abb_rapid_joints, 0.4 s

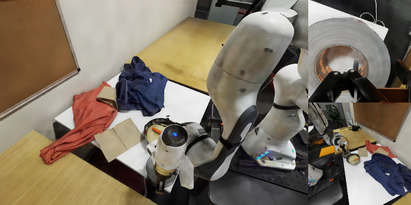R joints 28 33 3 -138 -13 171 37, 397 257 36, 1 0 -100, -9 100 0, 62. Camera 408 506 719, 15 -71 -69, -96 -28 8
MoveAbsJ [27.9,33.2,2.7,-137.7,-12.8,171.4,36.5], vmax, fine, tool0;
g_MoveTo 62.3;

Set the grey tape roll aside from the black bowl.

MoveAbsJ [28.2,34.4,2.4,-137.1,-12.8,172.0,36.7], vmax, fine, tool0;
g_MoveTo 63.3;
